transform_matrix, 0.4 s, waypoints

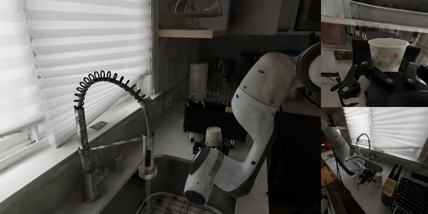R 467 -315 81, 5 -100 5, 100 5 -8, 75. Camera 321 529 557, 41 -84 -36, -90 -44 0
matrix: -0.081 0.995 0.053 0.467 -0.056 0.048 -0.997 -0.315 -0.995 -0.083 0.052 0.081; gripper: 0.075

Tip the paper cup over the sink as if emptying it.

matrix: 0.001 0.999 0.041 0.465 -0.057 0.041 -0.998 -0.313 -0.998 -0.001 0.057 0.065
